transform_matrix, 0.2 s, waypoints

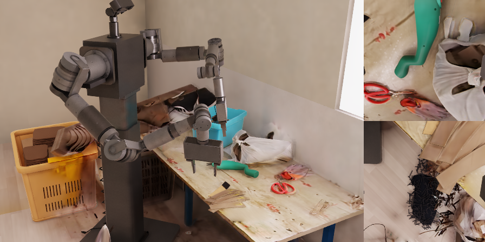R 524 -243 160, -1 26 -97, 100 4 0, 80. L 513 119 206, 17 -3 -99, -23 97 -6, 80. Camera 947 -1675 927, -32 88 -34, 94 34 0
right matrix: -0.033 0.999 -0.014 0.524 0.966 0.036 0.257 -0.243 0.257 -0.005 -0.966 0.160; gripper: 0.080
left matrix: -0.960 -0.228 0.165 0.513 -0.235 0.972 -0.027 0.119 -0.155 -0.065 -0.986 0.206; gripper: 0.080

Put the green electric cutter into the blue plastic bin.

right matrix: -0.039 0.999 -0.017 0.524 0.968 0.042 0.249 -0.244 0.250 -0.007 -0.968 0.161
left matrix: -0.961 -0.223 0.166 0.520 -0.231 0.973 -0.027 0.116 -0.155 -0.064 -0.986 0.191
